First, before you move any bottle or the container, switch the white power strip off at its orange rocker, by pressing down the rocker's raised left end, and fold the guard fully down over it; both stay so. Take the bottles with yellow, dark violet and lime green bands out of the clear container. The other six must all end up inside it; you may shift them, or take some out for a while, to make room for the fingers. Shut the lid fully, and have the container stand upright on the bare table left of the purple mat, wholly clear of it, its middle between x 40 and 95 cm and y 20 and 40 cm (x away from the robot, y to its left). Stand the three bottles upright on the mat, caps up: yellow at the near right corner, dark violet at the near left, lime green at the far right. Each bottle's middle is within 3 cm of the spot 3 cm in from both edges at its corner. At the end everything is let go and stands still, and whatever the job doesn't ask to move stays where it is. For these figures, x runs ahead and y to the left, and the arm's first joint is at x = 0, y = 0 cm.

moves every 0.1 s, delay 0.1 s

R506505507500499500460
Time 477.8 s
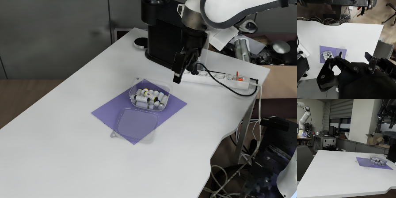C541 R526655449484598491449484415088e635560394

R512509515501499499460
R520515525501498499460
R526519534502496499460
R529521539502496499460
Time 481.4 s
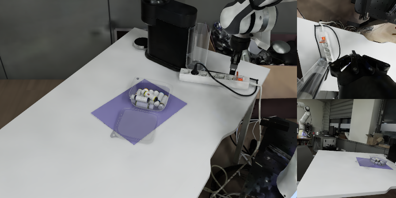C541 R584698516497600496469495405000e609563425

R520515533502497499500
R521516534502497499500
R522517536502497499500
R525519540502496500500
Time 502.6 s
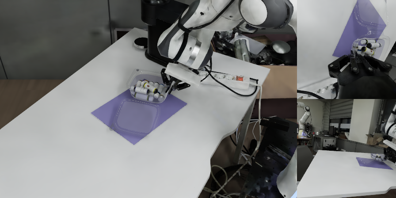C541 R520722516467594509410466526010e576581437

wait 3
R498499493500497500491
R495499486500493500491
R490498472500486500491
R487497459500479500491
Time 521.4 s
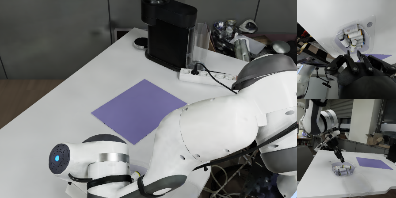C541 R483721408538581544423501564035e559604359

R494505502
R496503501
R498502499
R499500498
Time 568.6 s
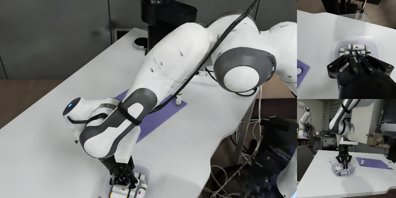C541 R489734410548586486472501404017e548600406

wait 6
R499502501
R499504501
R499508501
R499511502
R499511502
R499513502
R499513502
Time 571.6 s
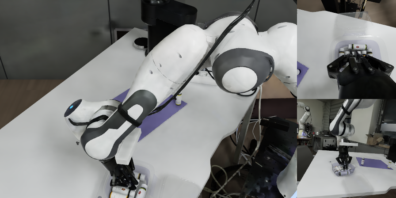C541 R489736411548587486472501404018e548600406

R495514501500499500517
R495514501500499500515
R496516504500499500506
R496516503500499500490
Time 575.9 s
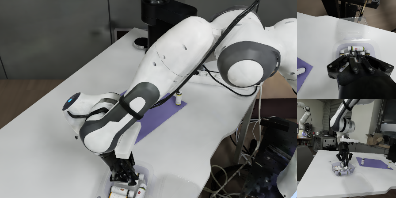C541 R490730411549586486472500404018e550597406

R498502501
R498502500
R495500492
R493499485500501500490
R493499485
R492499482
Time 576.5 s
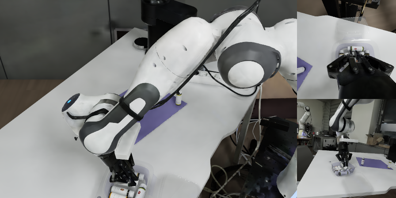C541 R489729409549587487474500403018e550597405

R493500482500504500490
R493501482500505499490
R493502482500506499490
R493502482499506499490
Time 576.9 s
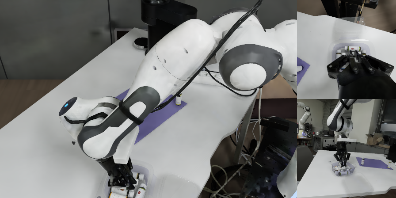C541 R488729406548587489474502403018e550597403

R494505484499506499490
R494508487499505499490
R495511489498505499490
R495510490498505499490
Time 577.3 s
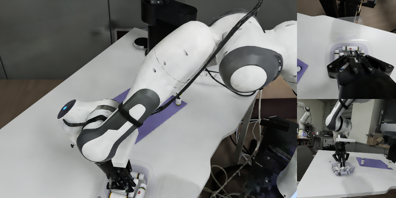C541 R488730404549587489474502404018e550597402

R494508491498505500490
R494506491498505500490
R494506491499505500490
R494506491499505500490
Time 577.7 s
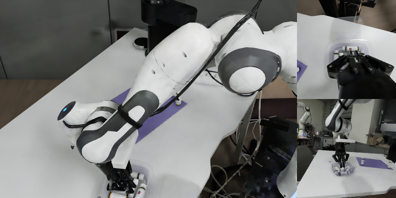C541 R488731404549586488473502404018e549598402

R494506491499505500490
R495506493499504500490
R496505496
R497505499
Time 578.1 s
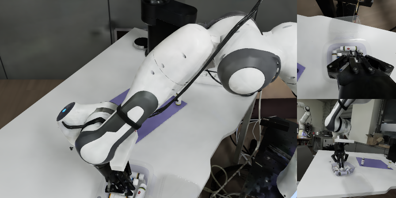C541 R487731401548586486470501405017e549599402

R498504502
R498504503
R499503503
R499503503
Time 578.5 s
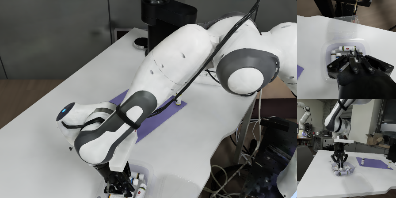C541 R487731401548586485469501405017e549599403

R499503503
R499503503
R499503503
R499503503
R499503503
R499503503500499500515
R499503503500499500515
R499503503500499500515
R500502503500499501507
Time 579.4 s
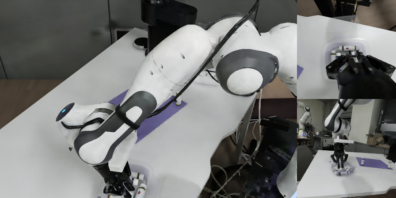C541 R486732401549586485469501405033e548600403

R500498502
R500495501
R501494500
R502494500
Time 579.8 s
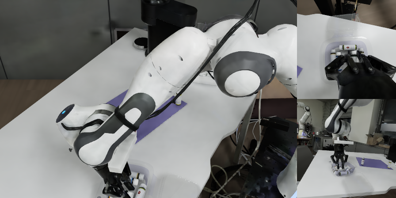C541 R486733401548586485469501405032e548601403

R503495500
R503495501
R504496501
R505489501
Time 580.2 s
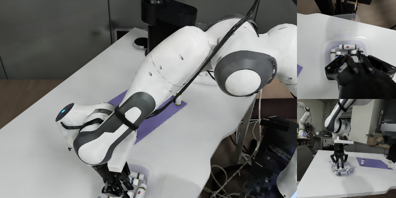C541 R485732401548587485469500405032e548600403

R505481501
R504473502498496501500
R505468503495492503500
R508473505491487505500
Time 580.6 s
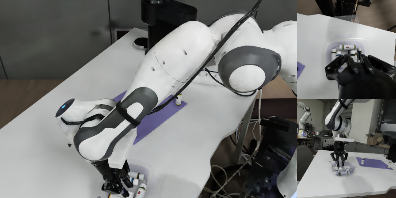C541 R485726401545588484474496403032e551595404

R510481507489484506500
R511489508487482507500
R509496508487481509500
R508498508486481509500
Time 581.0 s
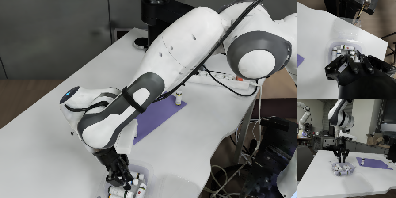C541 R487722403542589481493482402032e555590407

R507498507486481510500
R506497506486481510500
R506496505485481510500
R505496503485481510500
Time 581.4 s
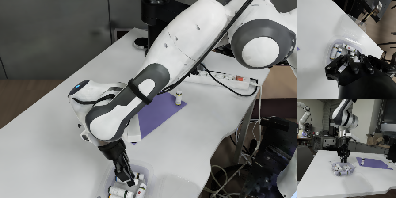C541 R488721406538590477513470405032e557588410

R504497503484482511500
R504498502484482511500
R504499502484482511500
R503500502484482510494
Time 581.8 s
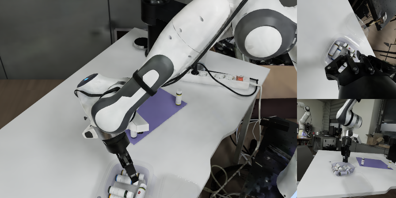C541 R490720408534589471536459416032e560586414

R503500502484483510494
R502501502484483511495
R501502502483483511500
R501502502483482511500
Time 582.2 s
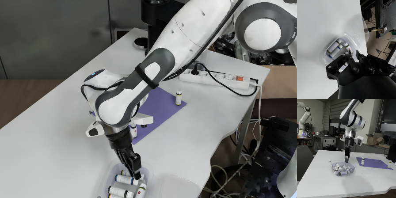C541 R491721409532588465556452432026e561585419

R501502503483482511500
R500504502483482511500
R500505502483482510500
R500506501483482510500
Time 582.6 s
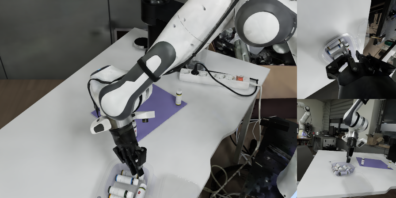C541 R493720411530586459573451453026e563585423

R500507500482482509500
R499506499484485507500
R498505499486489505500
R495503498490494503500
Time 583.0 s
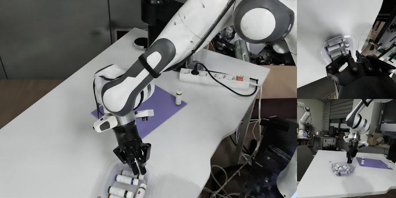C541 R495722413530583453585454474026e563587427

R493502496492497501500
R492501495494499499500
R492501495495500499500
R492501496495501499500
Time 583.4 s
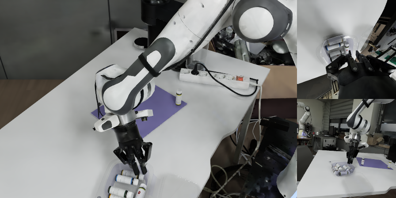C541 R495722413530583452586455477026e563588428

R493502497495501499500
R494503498496501499500
R496503500497501499500
R497502500
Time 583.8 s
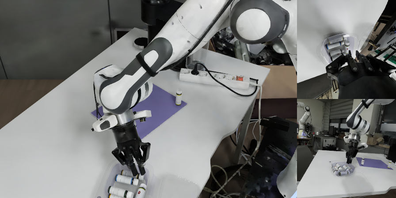C541 R493722412531580449586453478026e562589429

hold
hold
R501498500
R502498500
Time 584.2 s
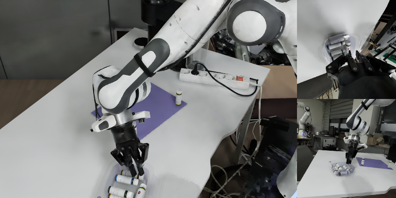C541 R492723412531580448585453478026e561591430

R502498500
R502498500
R502498500
R502498500
R502498500
R503506498
R504514497501501500500
R505525495
R504535494501503500500
R501538495501503501500
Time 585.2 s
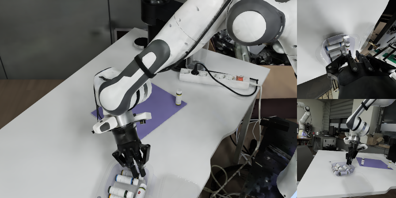C541 R494725411532579448585452478026e560592430

R499537497501503501500
R497528498
R496519500
R494512501
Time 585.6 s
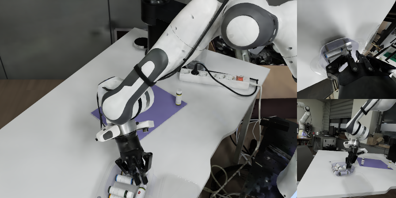C541 R496732410531579447584451476026e559594431

R495509501
R495510500
R496512499
R498514498
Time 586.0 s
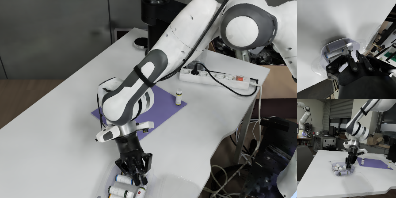C541 R495733410530579447584452476026e558595431

R499515497
R500515496
R500515496
R501514496
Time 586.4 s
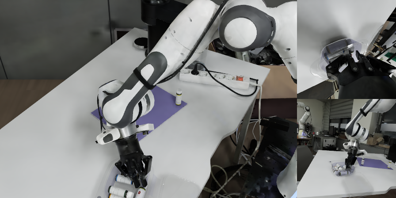C541 R495735409530579447584452476026e557596431

R502514496
R502512496
R502511497
R502510498
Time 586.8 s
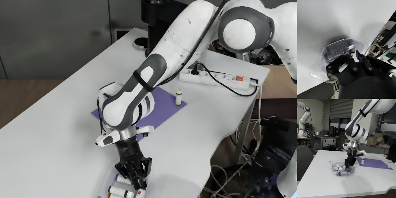C541 R495736408530580447584452475026e557597431

R502509498
R502509498
R502509498
R503508498501499501475
R502505499501499500475
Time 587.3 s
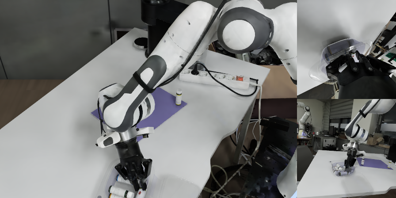C541 R495737408530580447584452476023e557597431

R501504500501500500478
R501504500501500500479
R501504500501500500479
R501504500
R501504500
R501504500
R501504500
R501499500
R501494500
R501484500
R501474500
R501457500
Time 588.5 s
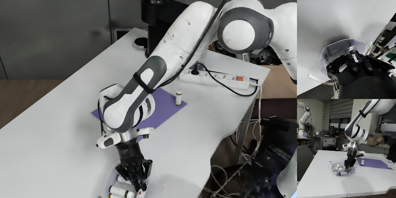C541 R495737408530580448585453476022e557596431

R501442501
R502438501
R504440501
R506454500
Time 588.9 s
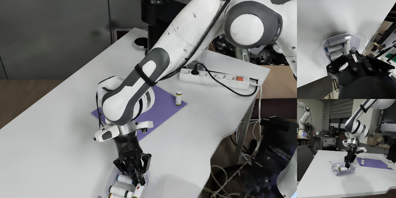C541 R494726408528581449586455476022e560591429

R507468500
R508479499499502497490
R507484499499502497490
R506484500499502497490
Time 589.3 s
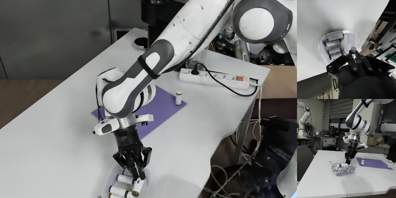C541 R495723408529581449586455476022e563587427

R504483501499502498490
R502484501
R502487501
R502492500
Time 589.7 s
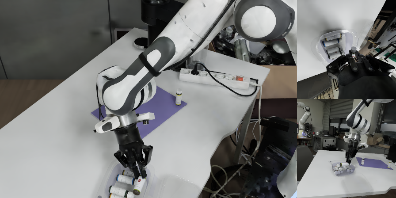C541 R495719408529580448585453476022e564586428

R502497499
R501501498
R500503499
R499503500
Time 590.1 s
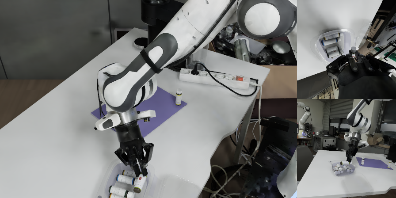C541 R496718408529580448585453475022e565585427

R498503501
R497502501
R497502501
R497502501
R497502501
R497502501
R497500511504499500490
R497497522508498499490
R498494536513497499490
R500491547517496499490
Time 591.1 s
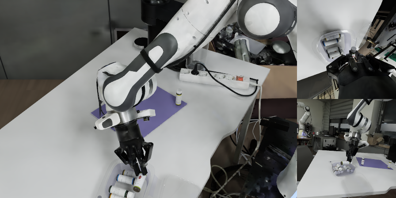C541 R495718412529582451585454474022e565584427

R502487551519495498490
R503484552520495498490
R503482551520494497490
R504482551520494497490
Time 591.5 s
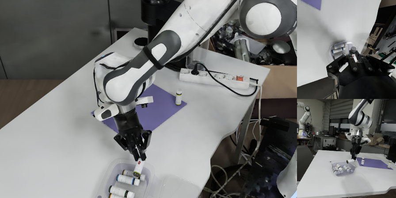C541 R495715428531590469586459468022e567583426

R504486536515496497490
R504486536515496497490
R505486540516496497490
R505484548518495497490
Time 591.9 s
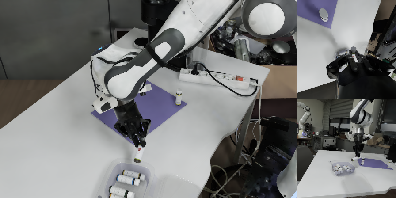C541 R495713438533592480586462466022e567582425

R504486536514496497490
R504485537515496497490
R504485541516496497490
R503485548519495497490
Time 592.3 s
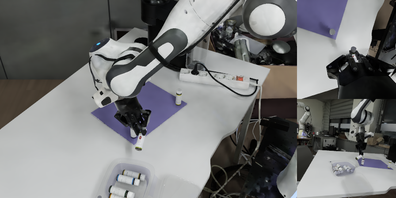C541 R495710449534594493587466464022e568581424

R503487537515496497490
R502488538515496498490
R502488541516496498490
R501488548518496498490
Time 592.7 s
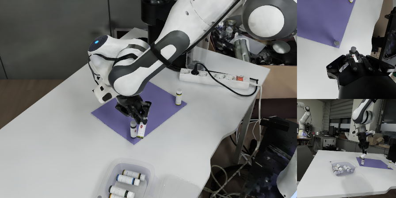C541 R496708461536593507587469462022e567581423

R500490538515496498490
R498493540515496499490
R496495543516496499490
R495497550518495499490
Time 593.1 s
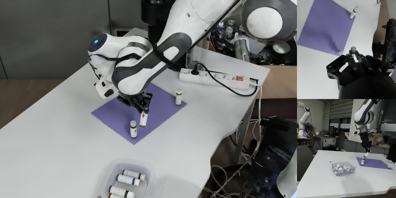C541 R497705472537590520588473460022e567581423

R494499539514496499490
R493502541514496500490
R492503544515495500490
R492504551517495499490
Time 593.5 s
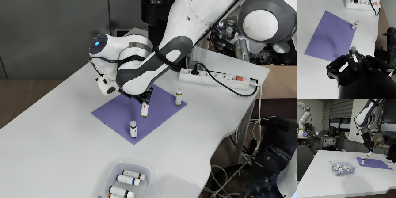C541 R498705484537587533588477459022e566582423

R492504540514496499490
R492505541514496499490
R491506544515495500490
R491506550517495500490
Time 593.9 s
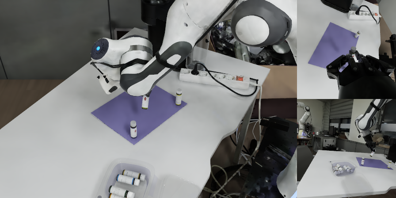C541 R498706496538582544589481459022e563585425

R491505540514495500490
R491506541514495499490
R490506544515495499490
R489506549516495499490
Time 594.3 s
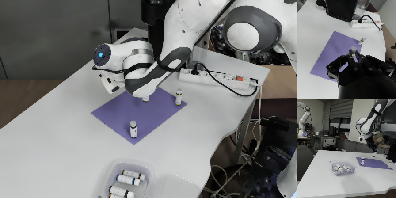C541 R498708510537574556590486459022e560590426

R489506539513495500490
R489506541513495500490
R489506544515495499490
R489505550517494499490
